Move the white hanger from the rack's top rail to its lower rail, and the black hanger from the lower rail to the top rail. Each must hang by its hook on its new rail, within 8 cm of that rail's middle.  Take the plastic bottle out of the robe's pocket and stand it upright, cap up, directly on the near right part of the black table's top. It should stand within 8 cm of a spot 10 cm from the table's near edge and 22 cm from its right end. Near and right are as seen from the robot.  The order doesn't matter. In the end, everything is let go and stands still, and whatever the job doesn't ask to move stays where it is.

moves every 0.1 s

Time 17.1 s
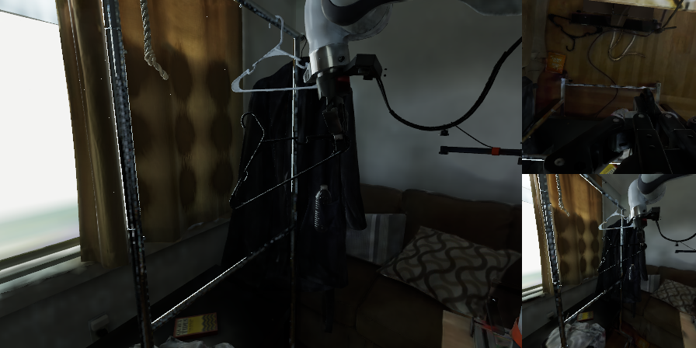C510 R548512403512599492449500414006e632467338

R483421500512505518495e509502485
R482422503512504519495
R481423505512504519495
R480423507512504520495
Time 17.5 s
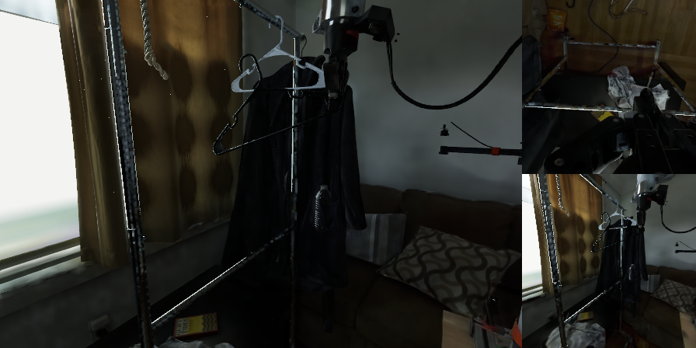C510 R543489404493600505448501414006e634468335

R480423507512504520495
R480422507512504520495
R480422506511504521495
R480422506511504521495
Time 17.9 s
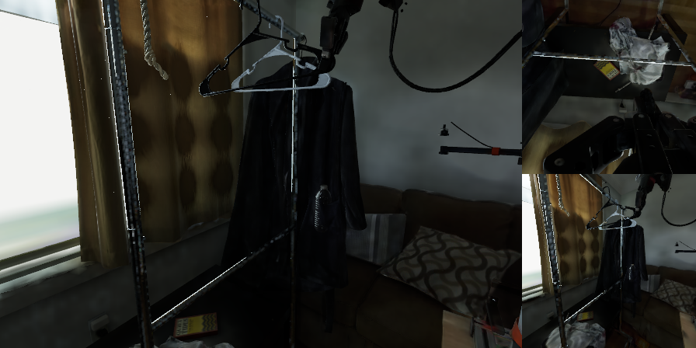C510 R537466406472594518449502414006e634468335

R474447512508504516495
R468473519504504511495
R460495525501504507495
R464504523499504504495
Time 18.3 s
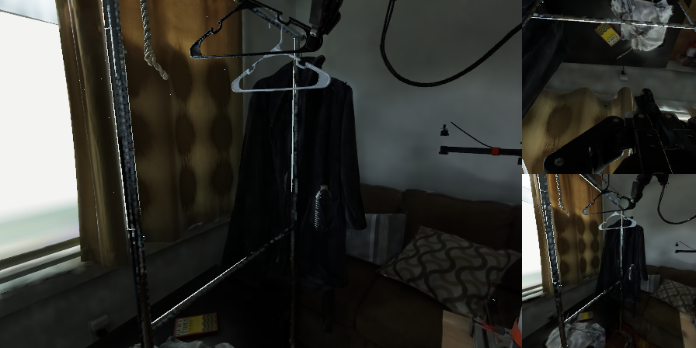C510 R529457411462589525448502414006e632467337

R465508522499504502495
R471507519499504502495
R479503513499504502495
R489506508499504501495
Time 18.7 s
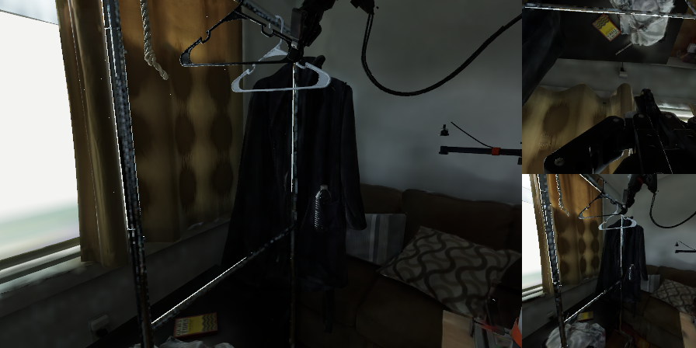C510 R520461416461589524448501414006e627467341

R497509503498504500495
R501511500498504500495
R502509499499504500495
R503510498499504500495
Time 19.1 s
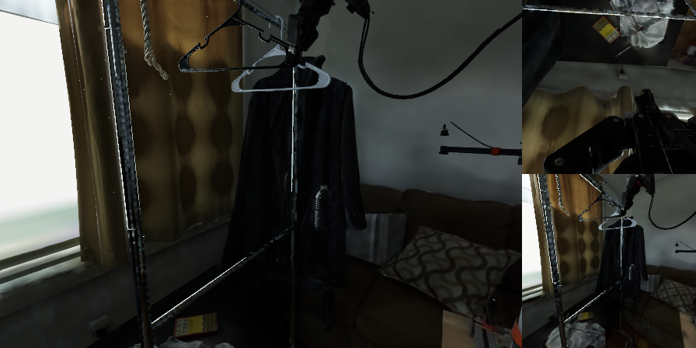C510 R519464417462589524448501414006e626467342

R504510497499504500495
R505511497499504500495
R506511496499504500495
R507511495499504500495
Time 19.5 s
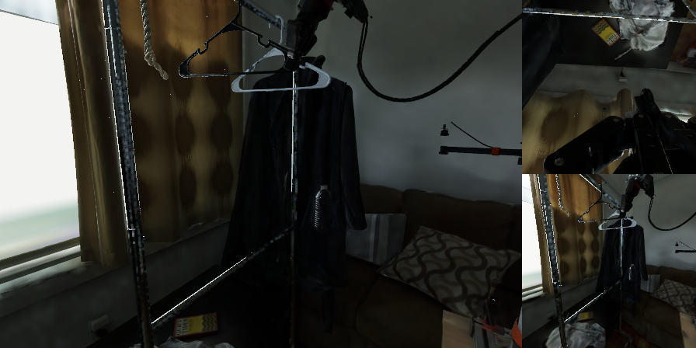C510 R519466417463590523448501414006e626467341

R508511495499504500495
R507508495499504501495
R507506496499504501495
R506504496500504501495
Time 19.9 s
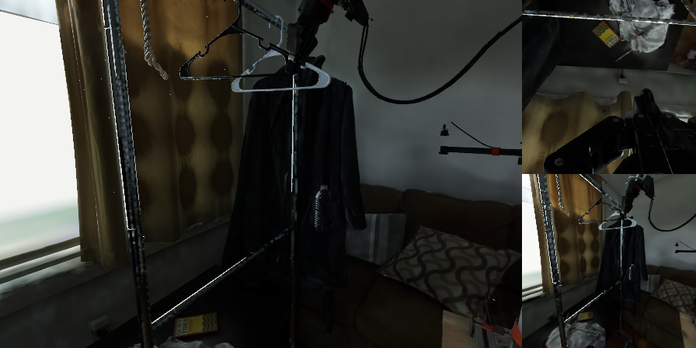C510 R519468417464590523448501414006e627467341

R506503496500504501495
R506503496500504501495
R506502496499504501495
R505502497500504501495
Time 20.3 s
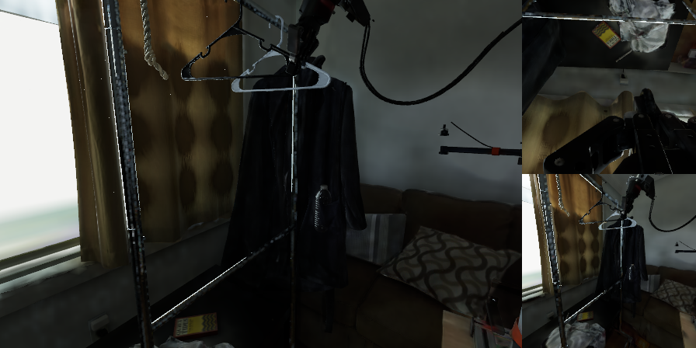C510 R520469417464590523447500415006e628467340

R504501498
R502501499
hold
hold
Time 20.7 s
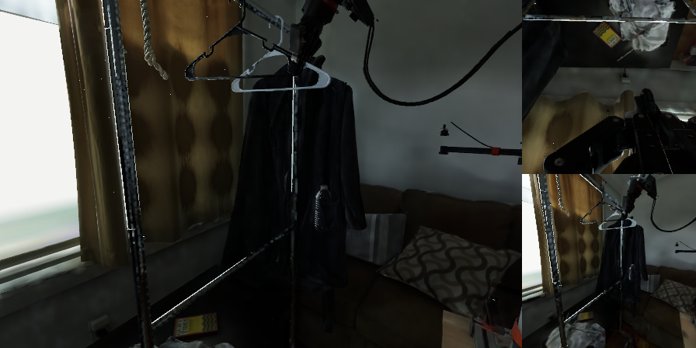C510 R521469416463590524445500417006e630467338

hold
R499499502
hold
hold
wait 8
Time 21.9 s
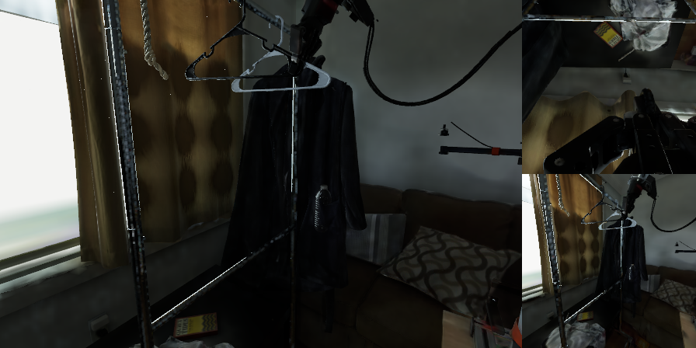C510 R521469416464590524445500417006e630467338

hold
hold
hold
hold
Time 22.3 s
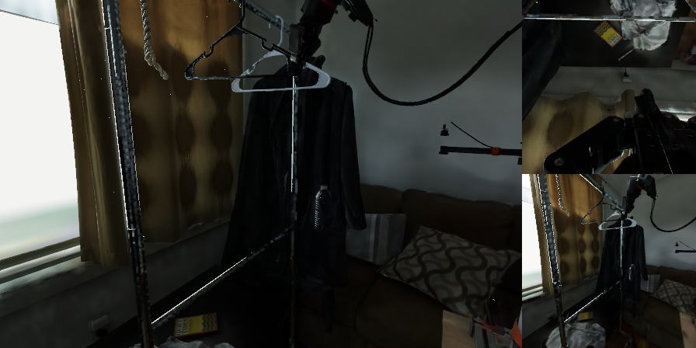C510 R520469416463590524445500417006e629467339

hold
hold
R501501499
R501501499499499499537
R501501499499499499537
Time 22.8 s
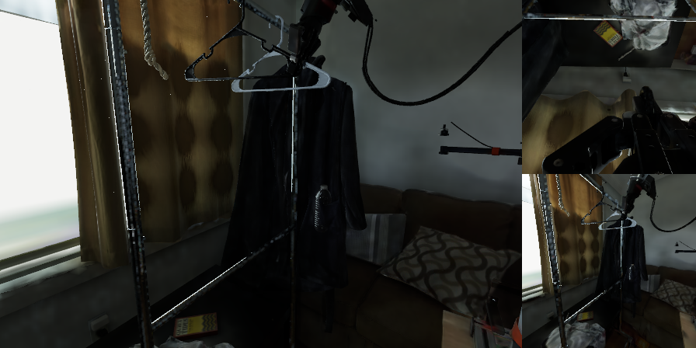C510 R520469416463590524445500417013e629467339

R501501499499499499534
R502501498499499499525
R502501498499499499516
R501501498500499500507
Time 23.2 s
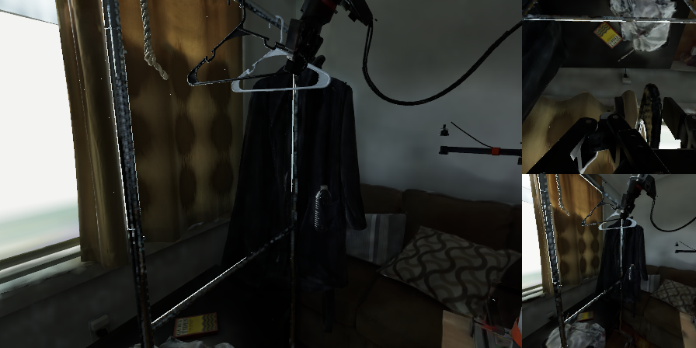C510 R520469416464590524445500417043e629467339

hold
hold
hold
hold
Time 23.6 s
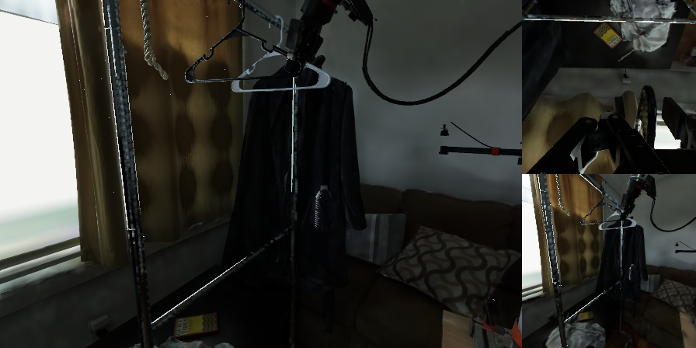C510 R520469416464590524445500416043e629467339

hold
hold
hold
R515486490502500504508
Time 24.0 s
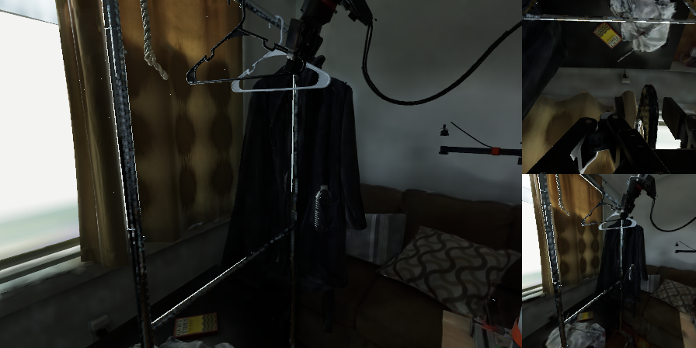C510 R520469416464590524445500416043e630467338

R530472480504501507508
R547463481505501509514
R559460484506501510507
R557473500504501508510
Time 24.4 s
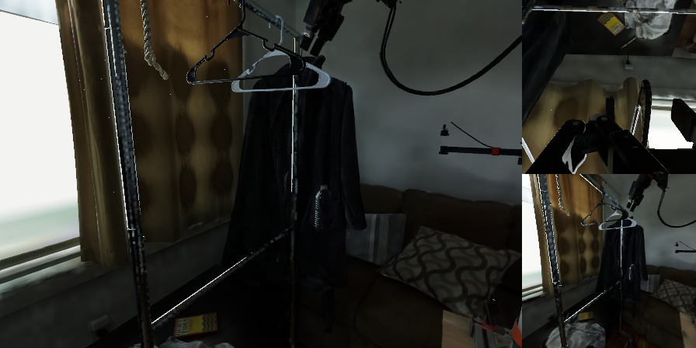C510 R532457413457585530444501417059e637468333

R550488515501501505500
R540500526
R523506522
R520506525
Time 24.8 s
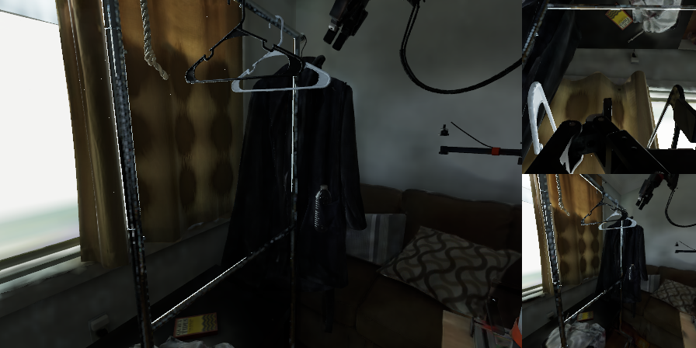C510 R545454419455583531443501418063e642469330

R521503526499501500500
R526501531
R520500524
R521498527499501500508
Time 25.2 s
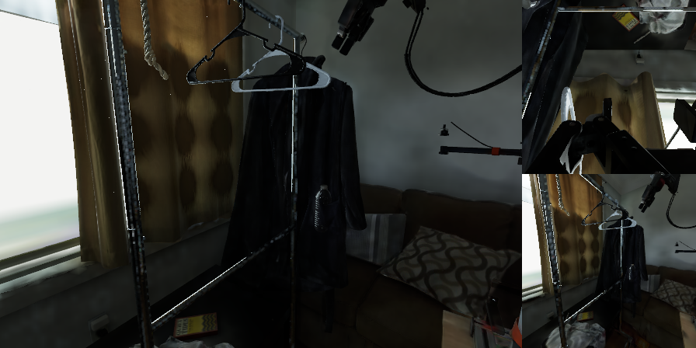C510 R552454427455583532443501418064e643469332

R522496529499501500508
R524495533499501500506
R520495528
R517495525
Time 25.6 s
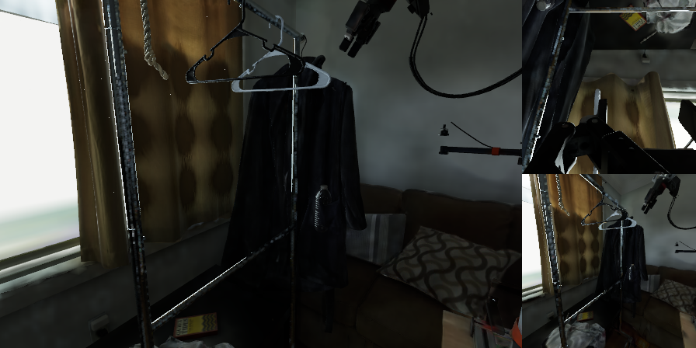C510 R559454435455583532442500419071e643469334

R514495521
R512495519
R511495517
R510495515
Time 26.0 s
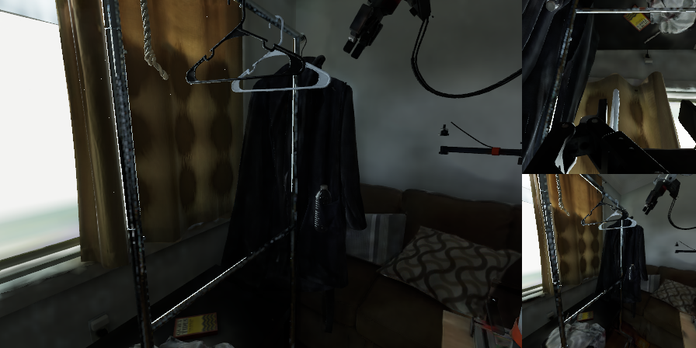C510 R563454440455583532442500419071e642468336

R508495513499501499500
R507496511
R506496511
R506496511
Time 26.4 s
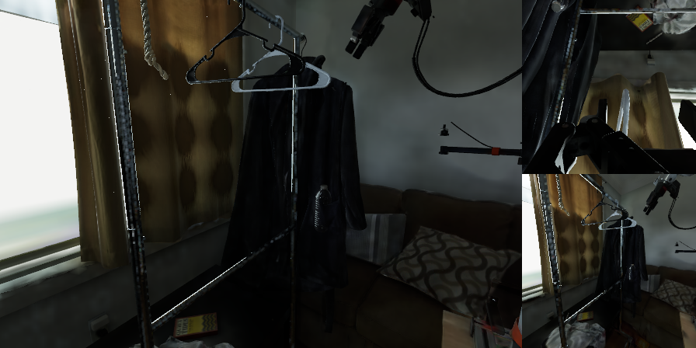C510 R565453443456584533442501419071e641468337

R506496511
R505497509
R503497506
R501497504
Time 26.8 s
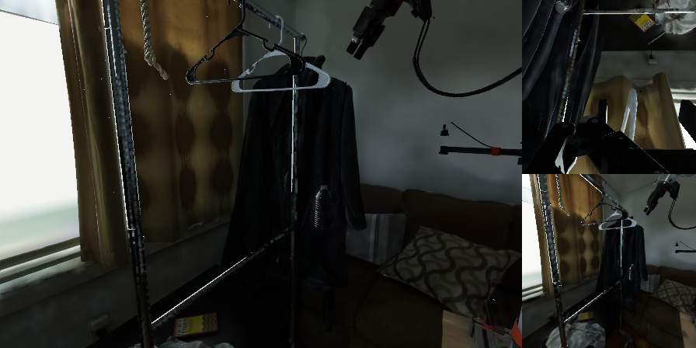C510 R566453445456584533441501419071e640468338

R500497503
R500497503
R500498503
R500499502
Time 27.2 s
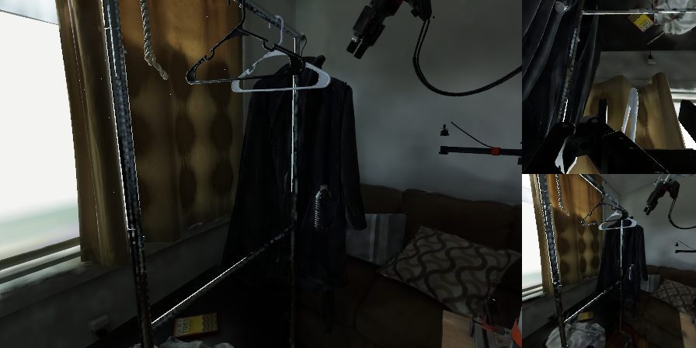C510 R567452445456584532441500419071e639468339

hold
hold
hold
hold
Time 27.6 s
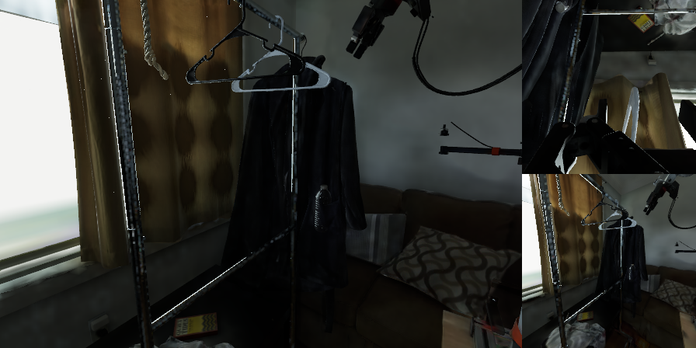C510 R566452446456584532441500419071e639468339

hold
hold
hold
R490510504498501497487
R480519509495501494487
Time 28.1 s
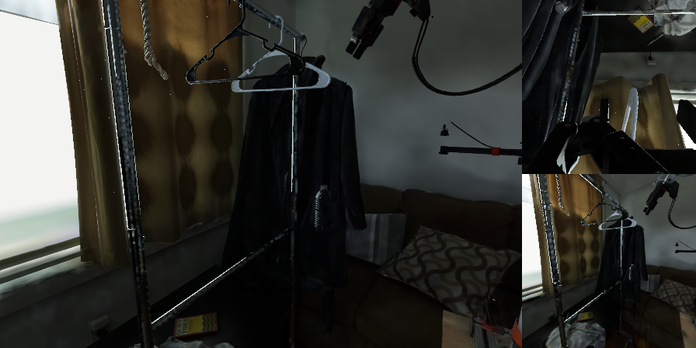C510 R566453445457585531442500419063e638468340

R470528514493501491490
R472524516494502492500
R471525520494503491485
R472524522494504491485
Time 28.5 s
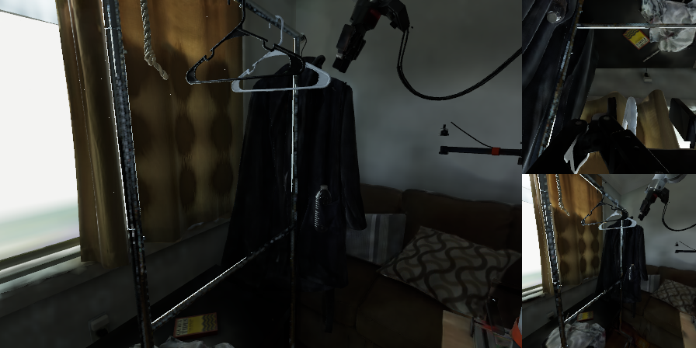C510 R557462449464590524443499418050e631467346

R471525523493504489487
R476519519495504491500
R481513517497504494500
R485507513500504496500
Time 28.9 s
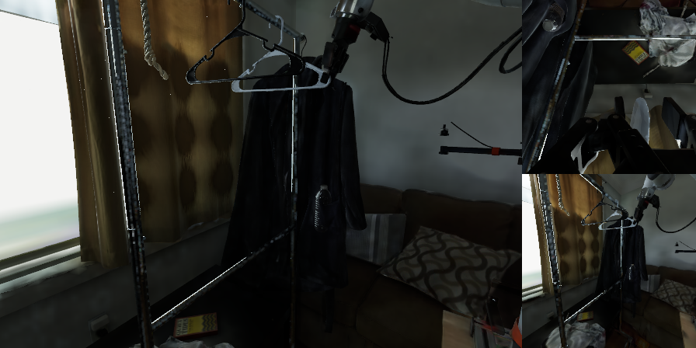C510 R550470454471594519443499418042e623468354

R491502508501504498500
R494499504501503499500
R496498502501503499460
R497497502501503499460
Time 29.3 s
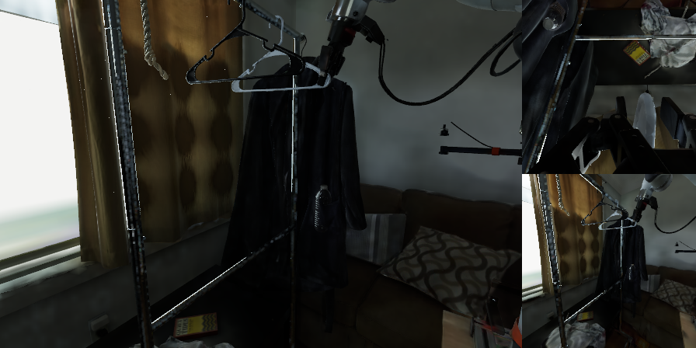C510 R549471456471594519443499418035e621468356

R497497501501503499461
R498498501501503499471
R498498501501503499480
R498498500501503499489
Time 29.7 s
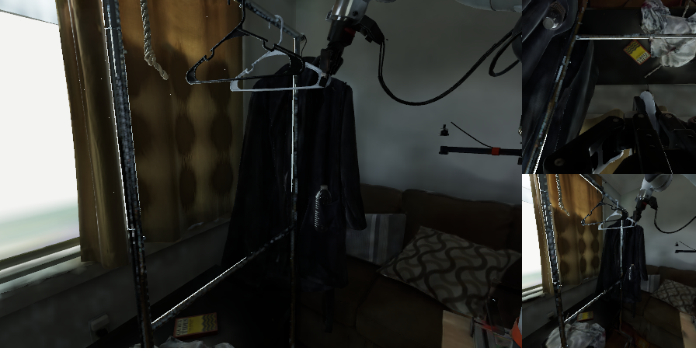C510 R549470456471594519442499418006e621468356

R498498500501503499494
R498499500501502499495
R499499500501501500495
hold
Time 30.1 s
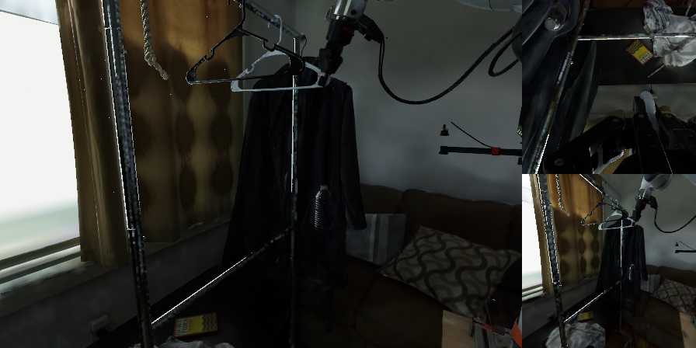C510 R548470456473594520441500419006e621468357

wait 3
R495492505502500503495
R489485509504500505495
R486478510505500507495
R485475510504500507495
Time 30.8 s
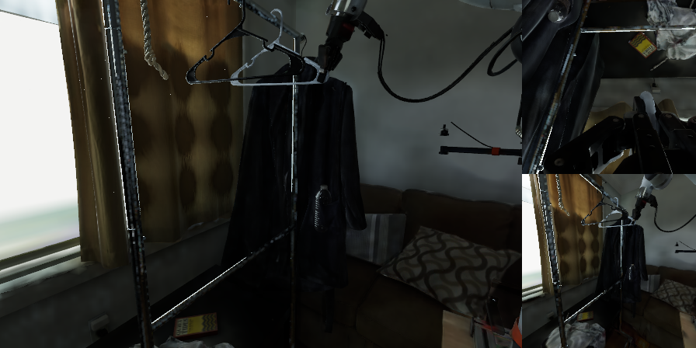C510 R547466457470592524440501420006e620468357

R496477501502500506495
R507480494501500505495
R508486492500499503495
R513491486
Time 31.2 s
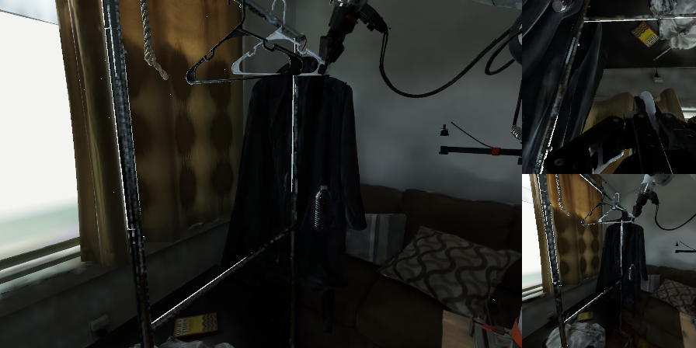C510 R548461458468591527439502420006e621468357

R516495482498498501495
R518498481497498501495
R518500481497498500495
R517502483497498500495
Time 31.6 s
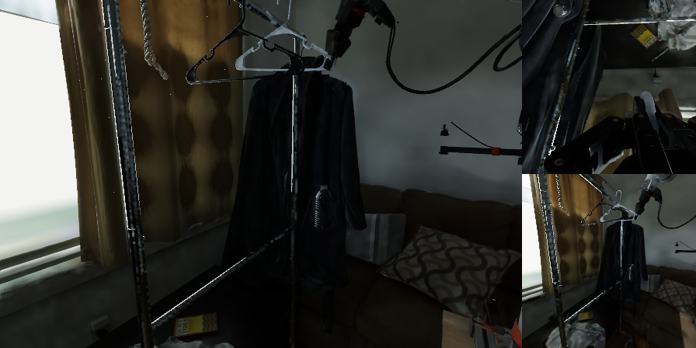C510 R552458454467591527439501421006e623468355

R515504485
R513505486
R513506487
R513506487
